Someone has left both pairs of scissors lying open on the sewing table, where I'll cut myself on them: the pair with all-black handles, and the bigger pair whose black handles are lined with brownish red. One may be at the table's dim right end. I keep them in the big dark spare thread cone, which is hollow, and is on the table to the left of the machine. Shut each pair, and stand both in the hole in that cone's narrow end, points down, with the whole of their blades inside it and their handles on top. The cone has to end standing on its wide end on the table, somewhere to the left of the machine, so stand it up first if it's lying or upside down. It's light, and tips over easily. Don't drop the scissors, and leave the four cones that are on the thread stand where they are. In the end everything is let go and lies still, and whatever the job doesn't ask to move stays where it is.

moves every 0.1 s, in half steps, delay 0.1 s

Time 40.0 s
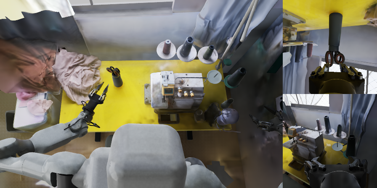C571 R636746313463558572589501545090e610723188 L449786364545511588411507545034e358725257

done
